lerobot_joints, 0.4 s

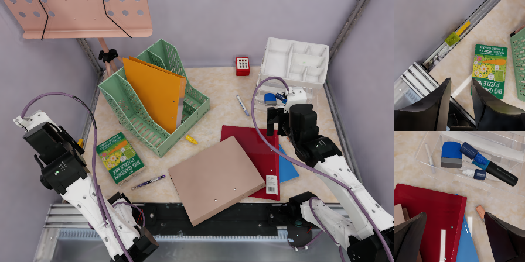R joints 19 50 44 -23 16 4, 288 -251 210, 88 1 -48, 5 -100 6, 89. L joints 43 41 67 -61 -2 -1, 139 440 288, 58 57 -58, 70 -71 0, 30. Camera -169 13 937, 50 4 -87, 1 -100 -4
{"right_j1.pos": 18.9, "right_j2.pos": 50.4, "right_j3.pos": 43.9, "right_j4.pos": -23.4, "right_j5.pos": 16.0, "right_j6.pos": 3.9, "right_grip.pos": 97, "left_j1.pos": 42.8, "left_j2.pos": 41.2, "left_j3.pos": 66.7, "left_j4.pos": -61.2, "left_j5.pos": -1.6, "left_j6.pos": -1.3, "left_grip.pos": 32}

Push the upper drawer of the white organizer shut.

{"right_j1.pos": 19.7, "right_j2.pos": 60.4, "right_j3.pos": 39.2, "right_j4.pos": -8.2, "right_j5.pos": 32.2, "right_j6.pos": 15.2, "right_grip.pos": 98, "left_j1.pos": 42.8, "left_j2.pos": 41.2, "left_j3.pos": 66.7, "left_j4.pos": -61.2, "left_j5.pos": -1.6, "left_j6.pos": -1.3, "left_grip.pos": 32}
